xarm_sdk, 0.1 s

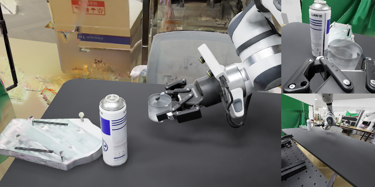R 579 337 102, -35 89 -30, 93 38 4, 58. Camera -153 218 617, 82 18 -54, 22 -98 0
arm.set_servo_cartesian([578.7, 336.8, 101.5, 171.8, -72.1, 119.9])
arm.set_gripper_position(586)

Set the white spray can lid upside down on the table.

arm.set_servo_cartesian([588.2, 333.7, 50.3, 179.8, -69.5, 113.0])
arm.set_gripper_position(186)
